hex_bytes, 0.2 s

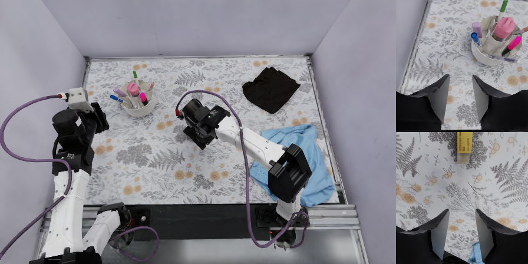R 17 810 279, -20 96 17, 67 1 74, 41. L -359 678 332, -16 45 88, 98 -1 18, 37. Camera 896, -1 93 37, 100 1 0

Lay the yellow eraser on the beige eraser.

80080080080080080090D80080080080080080098F
